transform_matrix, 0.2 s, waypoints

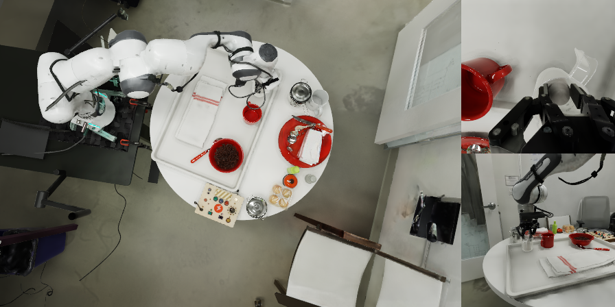R 729 241 75, -1 1 -100, 7 100 0, 36. Camera 675 -247 1351, -2 11 -99, 99 15 0
matrix: -0.998 0.069 -0.010 0.729 0.069 0.998 0.005 0.241 0.010 0.005 -1.000 0.075; gripper: 0.036

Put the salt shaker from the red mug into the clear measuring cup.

matrix: -0.997 0.071 0.000 0.733 0.071 0.997 0.000 0.241 0.000 0.000 -1.000 0.074; gripper: 0.048
